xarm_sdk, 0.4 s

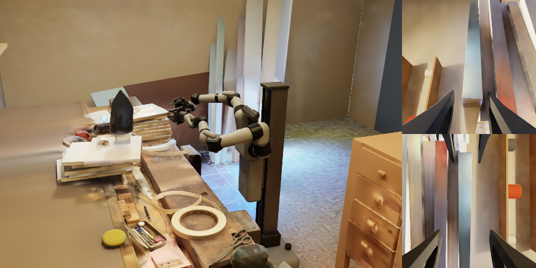R 407 -445 204, 83 56 0, 0 1 100, 49. L 448 -333 203, 66 -75 0, 0 0 -100, 35. Base. Camera 862 1958 913, -25 -91 -34, -97 26 0
right.set_servo_cartesian([406.6, -445.5, 203.9, 90.1, 0.5, 124.0])
right.set_gripper_position(464)
left.set_servo_cartesian([448.2, -332.6, 203.2, -90.0, -0.1, -138.4])
left.set_gripper_position(329)
base.move(0.0, 0.0, 0.0)

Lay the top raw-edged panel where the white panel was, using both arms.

right.set_gripper_position(472)
left.set_servo_cartesian([455.0, -340.1, 203.2, -90.1, -0.1, -138.5])
left.set_gripper_position(342)
